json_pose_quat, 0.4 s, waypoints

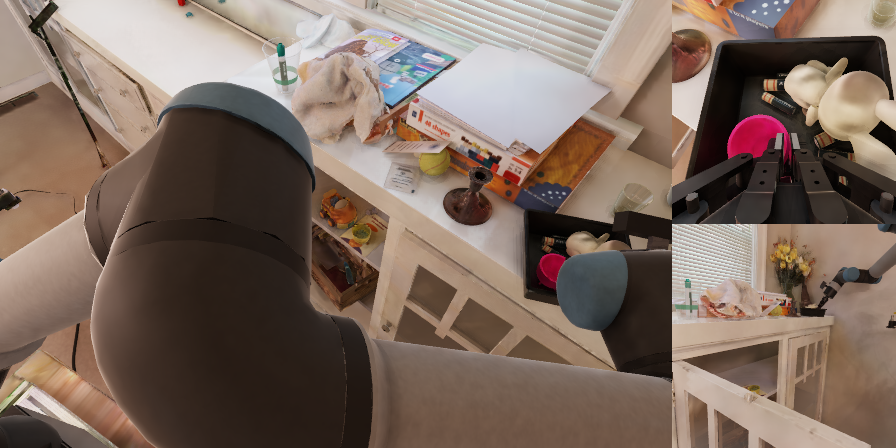R 634 -592 433, 48 25 -84, 30 -95 -12, 6. Camera 166 -397 993, 53 28 -80, 47 -88 0
{"arm": {"position": [0.634, -0.592, 0.433], "rotation": [0.097, -0.950, -0.128, -0.267], "gripper": 0.006}}

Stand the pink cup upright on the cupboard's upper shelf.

{"arm": {"position": [0.624, -0.582, 0.511], "rotation": [0.101, -0.950, -0.127, -0.266], "gripper": 0.000}}
